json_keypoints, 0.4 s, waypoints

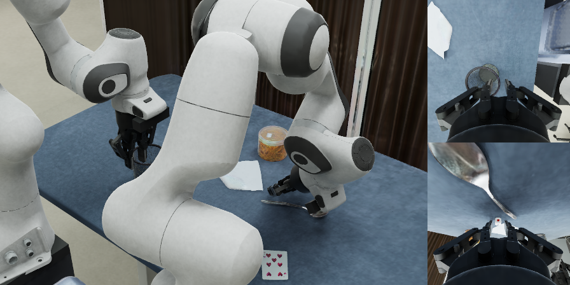R 526 -69 28, 14 69 -71, -98 20 0, 30. L 309 206 103, 0 0 -100, -100 0 0, 31. Camera -476 -730 982, 62 54 -57, 66 -75 0
{"right": {"points": [509.3, -152.0, 113.0, 550.8, -74.1, 27.9, 501.8, -64.0, 28.1]}, "left": {"points": [309.3, 206.2, 223.4, 283.5, 206.0, 103.4, 335.0, 206.0, 103.4]}}

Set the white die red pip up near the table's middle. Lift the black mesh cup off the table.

{"right": {"points": [510.2, -148.7, 108.1, 551.7, -71.1, 22.9, 502.9, -61.0, 22.9]}, "left": {"points": [309.4, 206.5, 212.7, 284.0, 206.7, 92.6, 335.7, 206.6, 92.8]}}
